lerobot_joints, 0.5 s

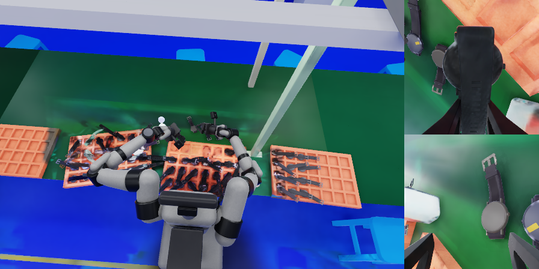R joints -26 21 -29 -78 66 42 -15, 558 9 84, 38 79 -48, 40 -61 -69, 65. L joints -31 63 -42 -120 -37 -10 -52, 462 138 137, 34 -32 -88, -56 68 -46, 21. Camera -126 -37 1303, 46 2 -89, 9 -100 2
{"right_j1.pos": -25.9, "right_j2.pos": 21.5, "right_j3.pos": -29.3, "right_j4.pos": -78.4, "right_j5.pos": 66.3, "right_j6.pos": 42.3, "right_j7.pos": -15.2, "right_grip.pos": 73, "left_j1.pos": -31.1, "left_j2.pos": 63.0, "left_j3.pos": -41.9, "left_j4.pos": -119.9, "left_j5.pos": -36.7, "left_j6.pos": -10.3, "left_j7.pos": -52.3, "left_grip.pos": 24}

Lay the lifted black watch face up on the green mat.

{"right_j1.pos": -20.0, "right_j2.pos": 29.2, "right_j3.pos": -23.1, "right_j4.pos": -85.9, "right_j5.pos": 87.9, "right_j6.pos": 50.6, "right_j7.pos": -17.1, "right_grip.pos": 73, "left_j1.pos": -26.0, "left_j2.pos": 62.8, "left_j3.pos": -37.9, "left_j4.pos": -120.1, "left_j5.pos": -37.3, "left_j6.pos": -16.4, "left_j7.pos": -33.1, "left_grip.pos": 5}
